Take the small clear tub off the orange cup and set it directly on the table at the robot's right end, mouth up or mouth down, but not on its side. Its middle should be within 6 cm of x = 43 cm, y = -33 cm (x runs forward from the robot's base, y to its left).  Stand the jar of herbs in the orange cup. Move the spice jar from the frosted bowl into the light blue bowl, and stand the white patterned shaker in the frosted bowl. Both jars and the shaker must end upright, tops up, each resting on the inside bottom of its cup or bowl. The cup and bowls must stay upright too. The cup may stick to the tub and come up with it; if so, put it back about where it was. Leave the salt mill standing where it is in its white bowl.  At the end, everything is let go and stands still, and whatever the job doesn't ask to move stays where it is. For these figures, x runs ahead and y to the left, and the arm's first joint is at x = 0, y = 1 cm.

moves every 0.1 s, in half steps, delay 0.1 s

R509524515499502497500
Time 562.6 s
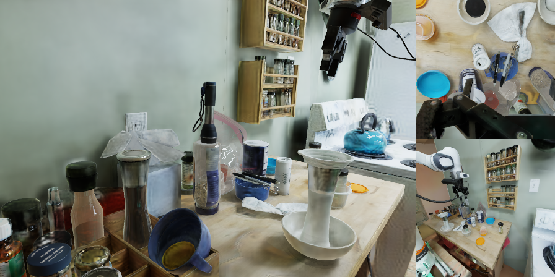C512 R579496434480598498444486418087e668427343

R519548530500506496500
R527562540501506494500
R534576552503508492500
R535580557503508492500
R537580558503508492500
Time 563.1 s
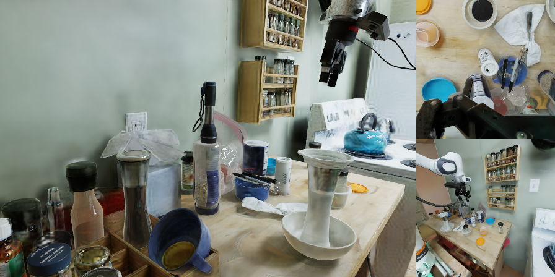C512 R582506439482598497440487421087e665426346

R538580561503506492500
R539580562504506490500
R540580560504504490500
R540582560504504490490
R540582560503504492490
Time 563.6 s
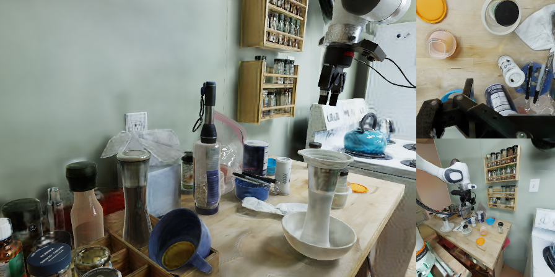C512 R588521448487599498435490425084e659423352

R540580560503504492492
R541580563504506490500
R541582563504506490500
R540582560504504490500
R540582560502504489500
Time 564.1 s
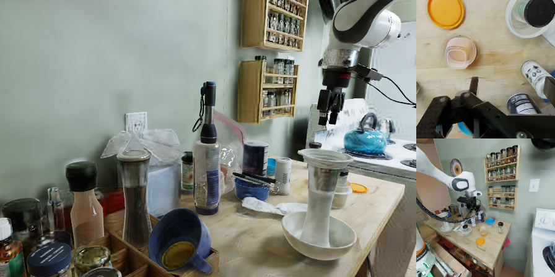C512 R594535457491600499430493429076e651422362

R540582560502504489500
R539576559502504489500
R531554552503502492500
R526544549501500494500
R523534547503500495500
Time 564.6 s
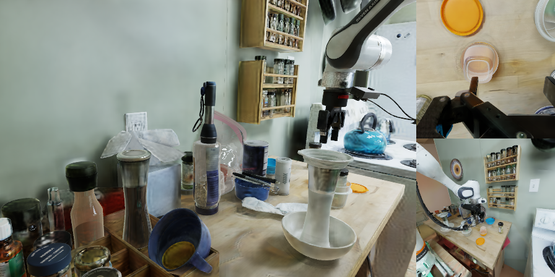C512 R599548463496600499427496432076e643422371

R519530545
R517528541502500497500
R515524537
R512518533
R511514532501500498500
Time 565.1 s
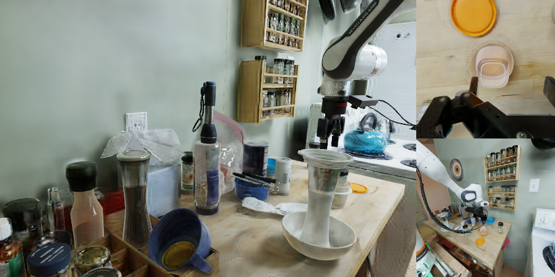C512 R602555468499600499426499433076e639424377

R510512530
R508512529
R508512529
R506508525
R503504521
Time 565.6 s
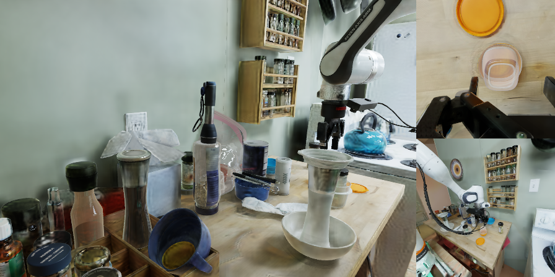C512 R603557470500600499425500434076e637424379

R503500518
R501498517
R501496517
R501496517
R502498515
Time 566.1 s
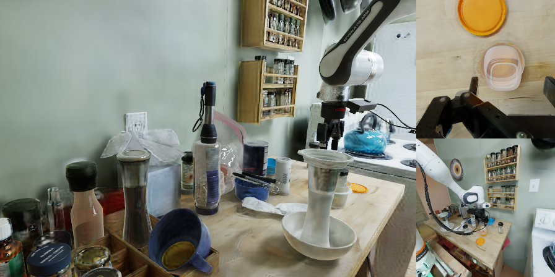C512 R604558470500600499425500433076e636425380

R501500510
R501500506
hold
hold
hold
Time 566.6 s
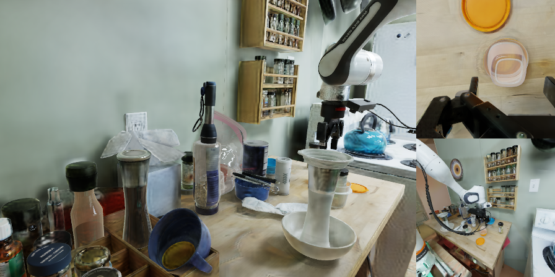C512 R604558472499600500426499433076e635425382

hold
R496530495
R495560492
R493586489
R494594487
R494590487
R493562489
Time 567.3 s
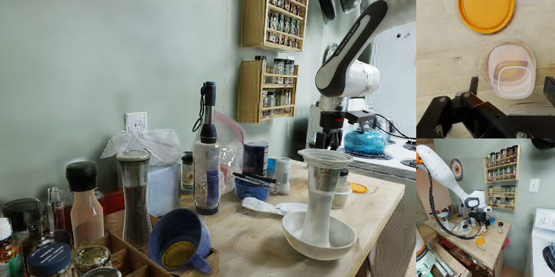C512 R604570472499600500425499433076e630427387

R492536490
R494512491500500500460
R491496492502500501460
R491488492502500501460
R491486492502500501460
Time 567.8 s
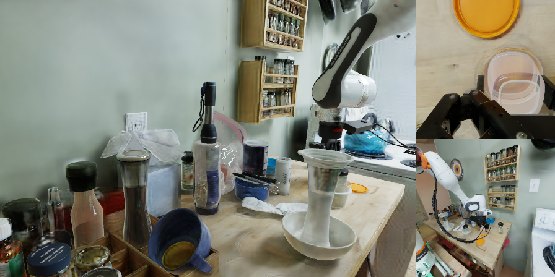C512 R604574472500600500425500433059e627430390

R491482492500500500460
R491478492500500500460
R492468490500500500460
R493460489
R495426485
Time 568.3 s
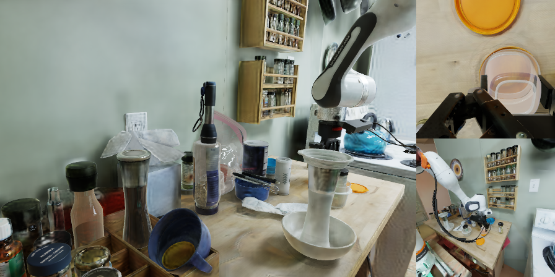C512 R603573473499600501426500433056e628429389

R496394483
R499404483
R503428480
R505458477
R508482476
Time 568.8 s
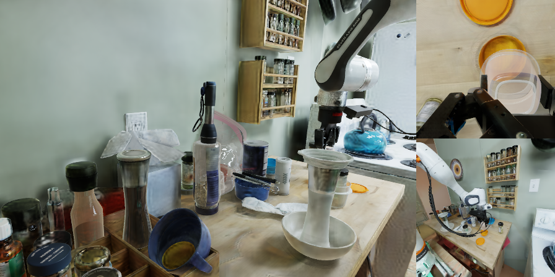C512 R602561474498600501426499432056e633426384

R508492476498504496490
R506494478498504496490
R504492479
R502492482
R500492488
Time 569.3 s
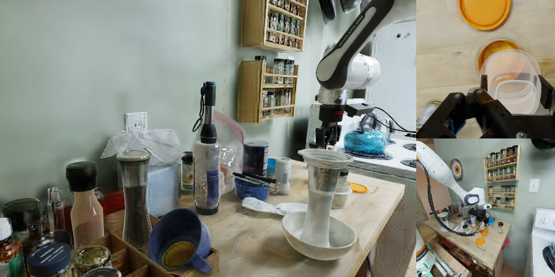C512 R603560472500600500426500433056e634425382

R501494494
hold
hold
hold
R498502503
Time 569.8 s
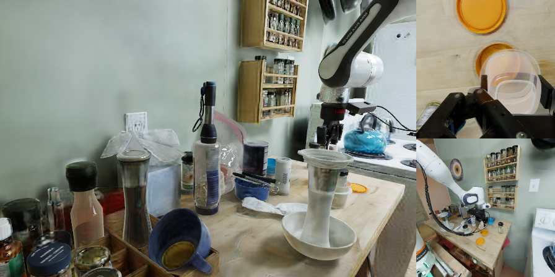C512 R603559471499600500425499434056e635425381

R498502503
R498502503
R498502503
R500502504
R500502504
R500502504
R519508523
R536514541
R555520562
R567524579
R561526580
R557528582
R555528586
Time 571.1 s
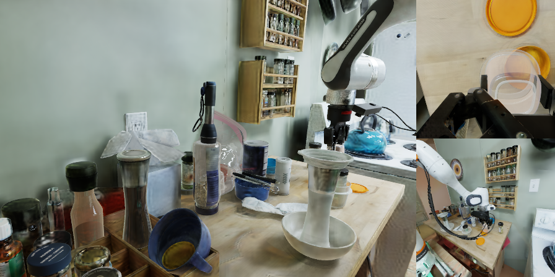C512 R615562480500600500424500434056e633427387

R552528586
R552538586
R547546581
R540550572
R525544558
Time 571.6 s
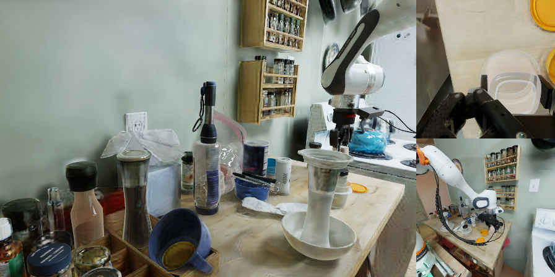C512 R624566491500600500424500435056e630431395

R511544542
R501544529
R494536522
R493532519
R495530520502498504490
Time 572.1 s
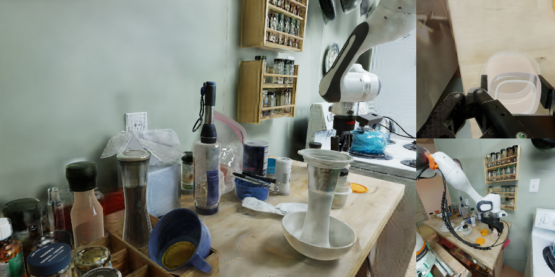C512 R627572495502600498425500434056e627435402

R495528520504498505490
R496528521504498505490
R496528518504498505490
R496526518504498505490
R496524518504498505490
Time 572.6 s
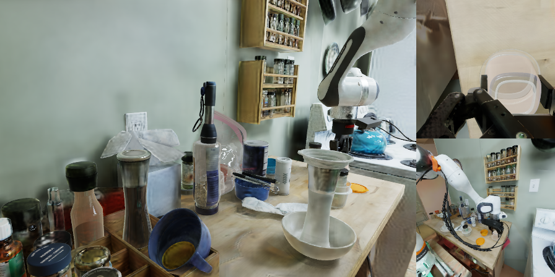C512 R627576495502600498425500434056e626437404

R496524518504498505490
R497518520504498505527
R497514520504498505527
R496510518504498505527
R496508518503498507520
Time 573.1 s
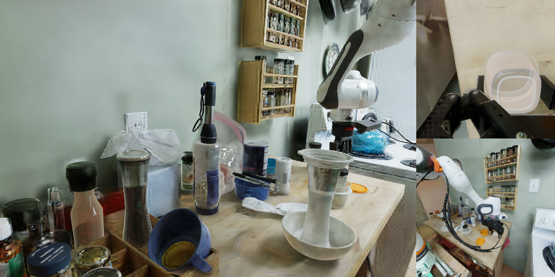C512 R627577495502600498425500434072e626438405

R496508518503498507511
R498508515
R501506510
R500504504
hold
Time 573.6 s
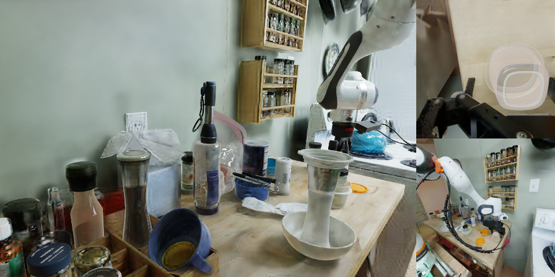C512 R626578497499600499425499433083e626439406

hold
hold
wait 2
R497462501
R495424504
R482390515
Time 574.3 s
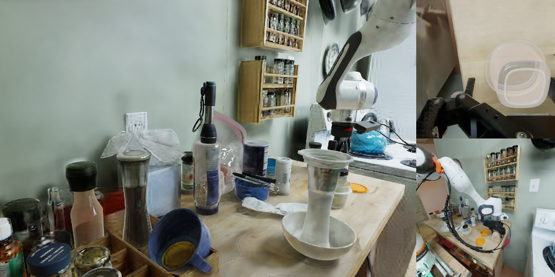C512 R625577499499600501426500433083e626438406

R472368518
R457370532498502496494
R444386545496504495494
R449420541495504492500
R462452535495504492500
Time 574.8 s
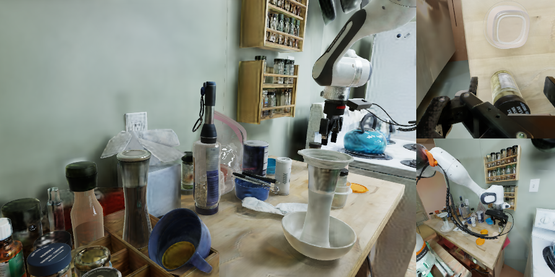C512 R616555507496600502427498432077e628435401

R477478526494504491500
R489494521494504491500
R492498516494504491500
R492498514494506491500
R491496511495506492500
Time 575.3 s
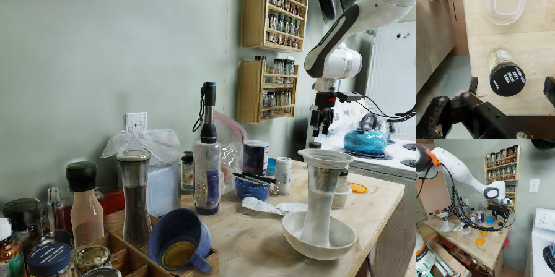C512 R612552512496600502427499432077e626436403

R490494508495506492500
R490492508495506492500
R492494505495504492500
R494496501495504492500
R499498497495504492500
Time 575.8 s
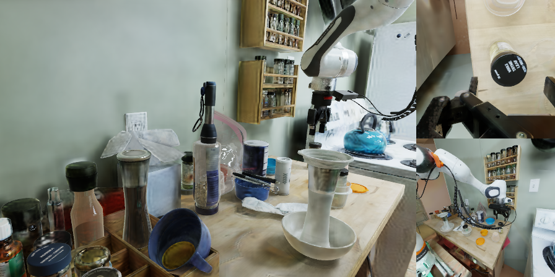C512 R609551515496600502427499432077e625438405

R501498494494506494500
R504498493494506494500
R504498493494506494500
R505498496497504493500
R504500498497502493500
